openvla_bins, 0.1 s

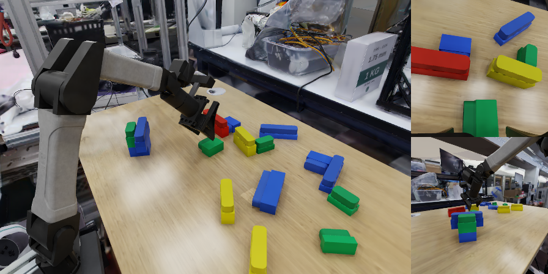R -5 -7 824, 62 43 66, 62 23 -75, 73. Camera 514, -5 -83 -55

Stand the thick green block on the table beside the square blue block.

128 128 128 128 128 128 255
